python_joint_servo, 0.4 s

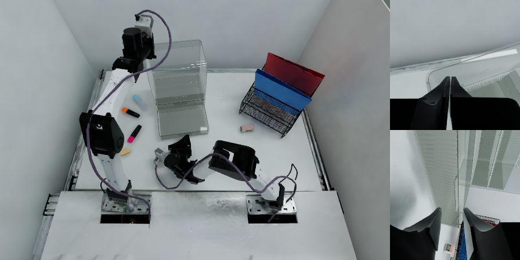R joints 69 128 59 39 60 -61, 281 60 55, 95 16 -26, 26 2 96, 29. L joints -6 111 109 -13 0 0, 579 201 339, 95 -17 -26, -18 -98 0, 0. Camera -166 17 965, 48 0 -88, 0 -100 0
right.servo_j([1.210, 2.240, 1.030, 0.683, 1.049, -1.071])
right.gripper.move(0.029)
left.servo_j([-0.097, 1.929, 1.899, -0.223, 0.003, 0.005])
left.gripper.move(0.000)

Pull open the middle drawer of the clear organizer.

right.servo_j([1.178, 2.158, 1.107, 0.600, 1.049, -1.202])
left.servo_j([-0.097, 1.937, 1.892, -0.244, 0.002, 0.007])
